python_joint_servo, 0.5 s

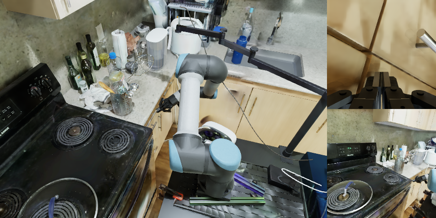R joints -260 -19 76 -110 -38 29, 534 428 26, -51 71 -49, -69 -67 -26, 1. Camera -482 92 1109, 68 20 -71, 28 -96 0
arm.servo_j([-4.537, -0.332, 1.333, -1.917, -0.667, 0.500])
arm.gripper.move(0.001)

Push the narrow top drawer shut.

arm.servo_j([-4.549, -0.342, 1.345, -1.928, -0.697, 0.463])
arm.gripper.move(0.000)
